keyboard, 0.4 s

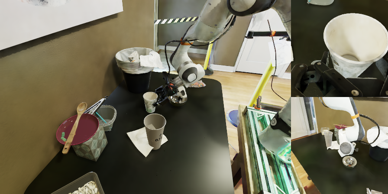R 26 582 732, -82 56 -11, -13 1 99, 82. Camera 652, -2 60 80, 100 3 0

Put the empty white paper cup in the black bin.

> a1 r1 s1
